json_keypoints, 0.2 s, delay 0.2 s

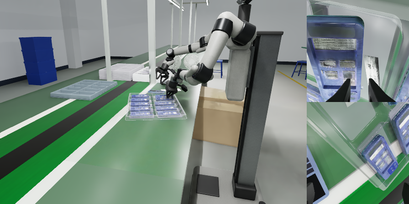R 506 -272 112, 25 54 -80, 22 78 59, 78. L 403 -104 47, 37 -30 -88, -31 85 -42, 16. Camera 130 1278 477, 25 -91 -32, -96 -26 0
{"right": {"points": [475.9, -337.0, 208.7, 494.9, -309.9, 83.4, 516.2, -233.8, 141.3]}, "left": {"points": [358.6, -67.6, 152.0, 397.8, -88.2, 39.0, 408.9, -118.9, 54.2]}}

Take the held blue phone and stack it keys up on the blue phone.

{"right": {"points": [475.8, -337.0, 208.7, 494.9, -310.4, 83.1, 516.4, -233.5, 141.6]}, "left": {"points": [357.6, -73.9, 146.8, 398.1, -91.9, 33.8, 409.0, -123.8, 48.9]}}
